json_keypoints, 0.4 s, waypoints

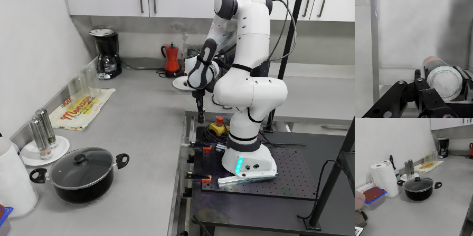R 160 -425 60, -21 0 -98, 1 100 0, 41. Camera 181 862 844, 8 -84 -54, -100 -9 0
{"arm": {"points": [184.5, -425.2, 177.1, 159.7, -455.7, 59.7, 160.0, -394.8, 59.6]}}

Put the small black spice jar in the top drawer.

{"arm": {"points": [174.1, -424.4, 42.9, 149.3, -433.9, -74.6, 149.5, -413.6, -74.5]}}
